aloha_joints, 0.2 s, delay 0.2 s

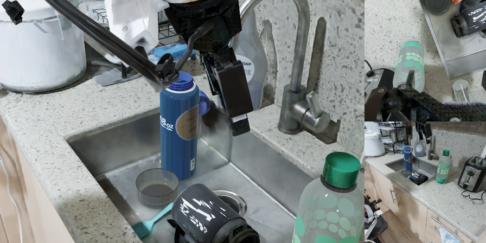R joints -13 -1 -14 -110 3 125 -6, 562 -272 301, 26 -7 -96, 39 92 4, 88. Camera 235 -638 597, 48 69 -54, 82 -57 0
[-0.229, -0.017, -0.237, -1.928, 0.054, 2.183, -0.105, 1.00]

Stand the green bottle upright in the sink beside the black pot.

[-0.325, 0.265, -0.279, -1.562, 0.127, 2.087, -0.234, 1.00]
